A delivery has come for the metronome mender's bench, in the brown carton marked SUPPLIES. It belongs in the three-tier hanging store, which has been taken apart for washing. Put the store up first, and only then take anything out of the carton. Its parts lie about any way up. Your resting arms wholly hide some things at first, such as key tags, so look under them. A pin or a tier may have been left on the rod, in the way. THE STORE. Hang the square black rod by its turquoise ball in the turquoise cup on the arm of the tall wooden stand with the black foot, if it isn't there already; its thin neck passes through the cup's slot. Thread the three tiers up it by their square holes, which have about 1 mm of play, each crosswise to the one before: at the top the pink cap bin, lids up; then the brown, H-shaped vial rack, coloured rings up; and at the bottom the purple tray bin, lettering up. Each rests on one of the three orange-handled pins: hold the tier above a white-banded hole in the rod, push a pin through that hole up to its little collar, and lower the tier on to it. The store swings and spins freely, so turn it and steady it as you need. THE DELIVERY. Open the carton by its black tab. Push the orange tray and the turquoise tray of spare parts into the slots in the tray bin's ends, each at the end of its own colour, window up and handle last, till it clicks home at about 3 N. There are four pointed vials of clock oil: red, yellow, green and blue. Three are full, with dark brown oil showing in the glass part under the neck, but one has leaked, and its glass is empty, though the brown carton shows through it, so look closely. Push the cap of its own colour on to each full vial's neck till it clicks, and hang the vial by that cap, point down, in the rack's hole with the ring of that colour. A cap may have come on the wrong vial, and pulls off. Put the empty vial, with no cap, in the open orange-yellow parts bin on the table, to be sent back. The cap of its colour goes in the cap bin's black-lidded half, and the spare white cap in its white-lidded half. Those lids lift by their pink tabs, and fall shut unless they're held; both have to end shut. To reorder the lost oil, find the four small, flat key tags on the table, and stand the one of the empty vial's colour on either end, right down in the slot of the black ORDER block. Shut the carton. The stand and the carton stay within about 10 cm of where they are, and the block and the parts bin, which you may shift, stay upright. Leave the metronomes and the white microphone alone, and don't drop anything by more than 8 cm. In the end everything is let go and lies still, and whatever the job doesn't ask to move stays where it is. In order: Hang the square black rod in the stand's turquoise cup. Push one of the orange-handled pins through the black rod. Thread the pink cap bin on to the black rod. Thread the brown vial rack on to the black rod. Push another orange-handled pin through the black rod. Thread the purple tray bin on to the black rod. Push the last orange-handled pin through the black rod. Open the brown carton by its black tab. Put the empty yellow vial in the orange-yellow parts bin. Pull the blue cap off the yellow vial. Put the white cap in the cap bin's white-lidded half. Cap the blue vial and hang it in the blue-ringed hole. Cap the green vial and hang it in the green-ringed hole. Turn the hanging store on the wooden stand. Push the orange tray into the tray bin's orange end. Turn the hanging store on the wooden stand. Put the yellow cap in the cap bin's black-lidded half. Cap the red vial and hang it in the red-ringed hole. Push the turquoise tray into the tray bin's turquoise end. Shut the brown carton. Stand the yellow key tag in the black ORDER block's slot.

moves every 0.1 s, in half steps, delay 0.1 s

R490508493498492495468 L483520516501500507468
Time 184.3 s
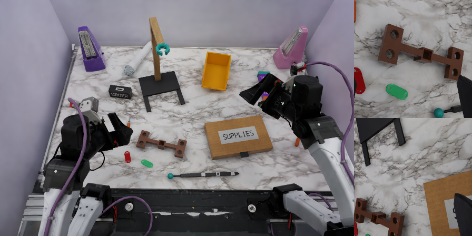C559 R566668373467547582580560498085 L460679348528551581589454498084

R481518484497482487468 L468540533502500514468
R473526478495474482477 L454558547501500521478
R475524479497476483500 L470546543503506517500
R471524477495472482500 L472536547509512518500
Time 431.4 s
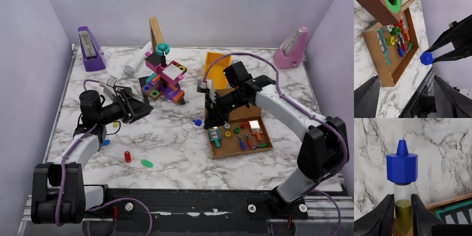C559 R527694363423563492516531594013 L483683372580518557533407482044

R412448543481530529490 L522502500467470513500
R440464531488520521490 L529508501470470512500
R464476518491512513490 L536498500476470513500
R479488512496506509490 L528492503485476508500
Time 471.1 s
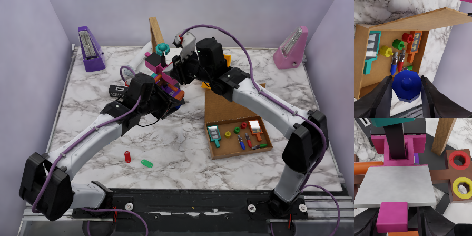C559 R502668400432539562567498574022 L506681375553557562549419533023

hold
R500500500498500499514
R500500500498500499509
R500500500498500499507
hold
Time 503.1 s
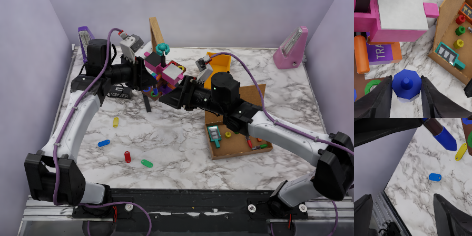C559 R495664370416518551546574549050 L486663387578536551562465430023

R477468560516526521500 L489486526537522516490
R480466553515522519500 L492484525534520512490
R479466547515520519500 L493484523532518512490
R480468544512518517500 L494486521527516509490
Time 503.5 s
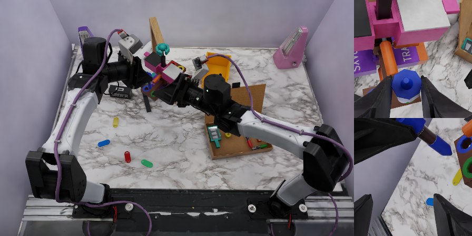C559 R491665376420512559546574548050 L483663391578535553561482423023

R487468536510516516500 L501488516521516508490
R495468529509512513500 L503494513519514507490
R502468523508510511500 L501496512518514509490
R504470520509508509500 L498498513518514509490
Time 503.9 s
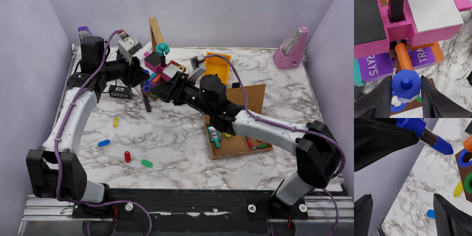C559 R489665379421509561546575548050 L481663393577534554559492420023

R504472520507506508500 L496502513518514509490
R505472518507506508500 L499504511514512507490
R505472518507506508500 L503504508509512504490
R505472518507506508500 L507504504505510503490
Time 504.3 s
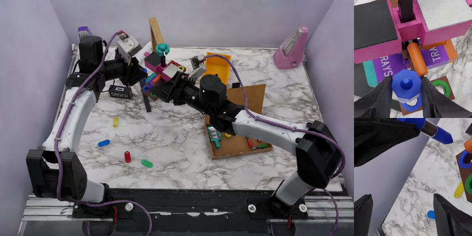C559 R489665379421509561546575548050 L479662395577533555558502418023

R505472518507506508500 L508506502502510501490
R503474517507506508500 L509506500500510500490
R503482513504506504500 L509506500498508499490
R504492511 L509504500498508499490
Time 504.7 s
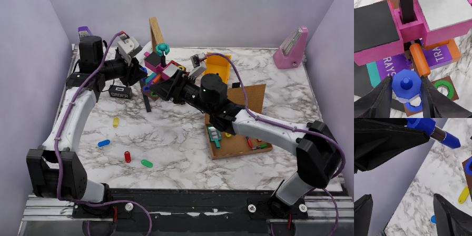C559 R489662379421505561544575550050 L479663395577533554556504417023

R504502509 L507500499
R504506506 L505494498
R502508505 L504490497
R501508503 L501492498
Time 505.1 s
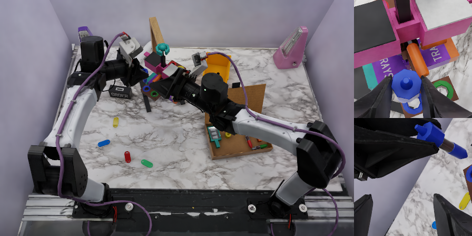C559 R489660380423503563544574550050 L480664395579533552554503416023

R500506500
R498504499 L499502497
R499504497 L499504497
R499504497
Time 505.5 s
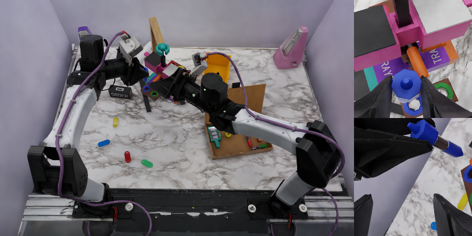C559 R489661381423504564545574550050 L480663395579533552553504416023

hold
R499504497
hold
hold
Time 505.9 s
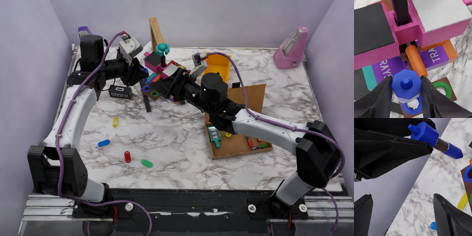C559 R489661381423504564545574550050 L480663395579533551553503416023

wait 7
L499506497
L501512494
L501512494
L502518492
L503520490
L503518490
L503514490
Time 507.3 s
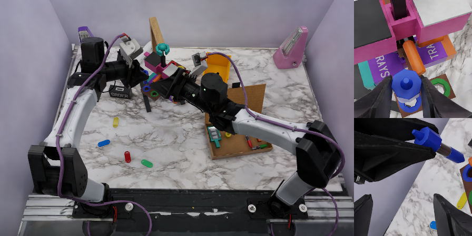C559 R489661381423504564545574549050 L480666394579534551553502415023

L502510492505498498490
L502510492505498498490
L503506495
L502502496
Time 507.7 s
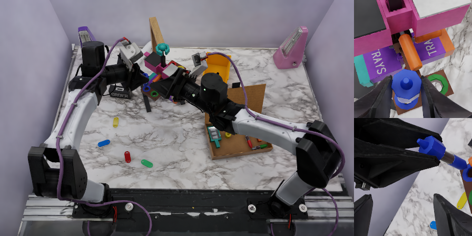C559 R489661381423504564545574549050 L480668393579534551553502416023

L502498496
L502500496
L502502496
L503502495
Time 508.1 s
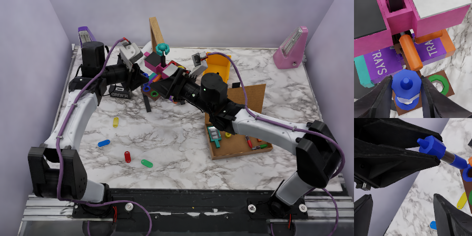C559 R489661381423504564545574549050 L480668394579533551554502416023

L502502496
hold
hold
hold
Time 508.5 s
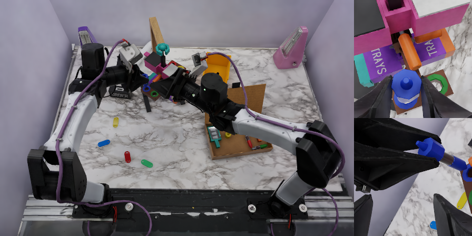C559 R489661381423504564545574549050 L480668393579532552554503416023

hold
hold
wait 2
L501512498
L501522498
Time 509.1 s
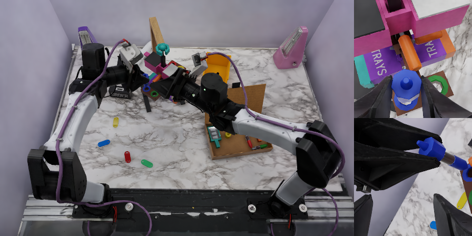C559 R489661381423504564545574549050 L480668393579532552554503416023

L501532498
L502530501
L499532506
L497532510
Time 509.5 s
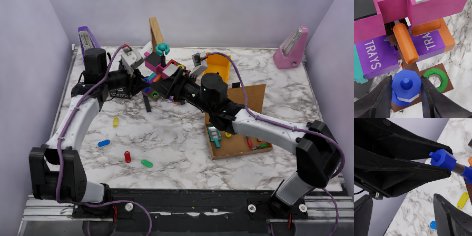C559 R489661381423504564545574549050 L480673392579534552554502416023

L495532511502502501490
L493530514
L493530514
L493534514
